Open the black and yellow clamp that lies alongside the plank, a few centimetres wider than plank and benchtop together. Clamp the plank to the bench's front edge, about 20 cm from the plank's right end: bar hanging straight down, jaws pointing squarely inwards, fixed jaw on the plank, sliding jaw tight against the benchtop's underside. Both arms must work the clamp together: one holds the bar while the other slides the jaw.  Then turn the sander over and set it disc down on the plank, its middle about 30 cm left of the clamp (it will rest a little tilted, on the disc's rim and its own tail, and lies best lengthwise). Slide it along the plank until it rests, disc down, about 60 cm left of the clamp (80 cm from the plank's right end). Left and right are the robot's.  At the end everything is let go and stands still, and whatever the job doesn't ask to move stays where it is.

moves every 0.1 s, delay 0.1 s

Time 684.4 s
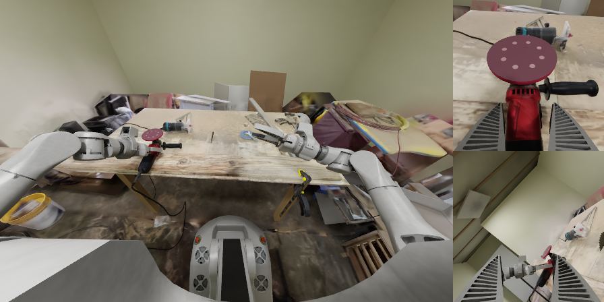C542 R525574368410482539509581558091e596593260 L392628393498571571600503500081e380553248 E500542

L496500508
L496498506
L496497503
L496497502500499501460
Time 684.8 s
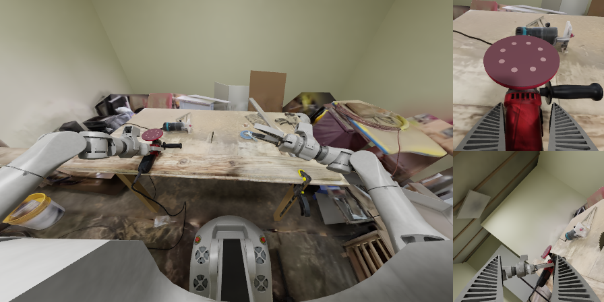C542 R525574368410482539509581558091e596593260 L392628394498571571600503500081e381553250 E500542

L496498502500499501460
L501499501500500500460
L500499501501500500460
L500499500501500500460
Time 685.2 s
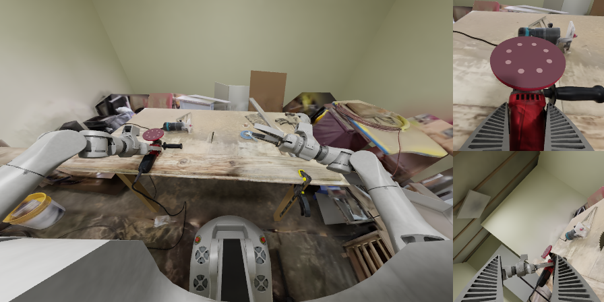C542 R525574368410482539509581558091e596593260 L391628395496571571600504501064e381553250 E500542

hold
hold
hold
hold
L505484499500502498490
